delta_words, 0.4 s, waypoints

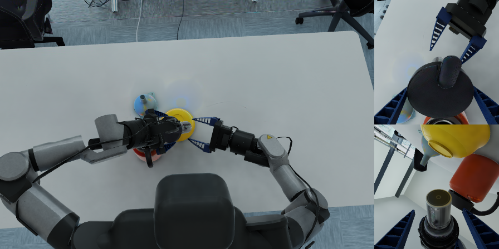R 25 1209 367, -93 15 33, -21 53 -82, 75. L -63 1140 347, 58 75 33, 27 21 -94, 97. Camera 1363, 0 95 31, 100 0 0

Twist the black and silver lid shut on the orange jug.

R right 5 down 1 near 12 tipaway 9 ccw 2 tipright 1 close 1 L left 9 up 6 tipnear 2 tipleft 2 close 26
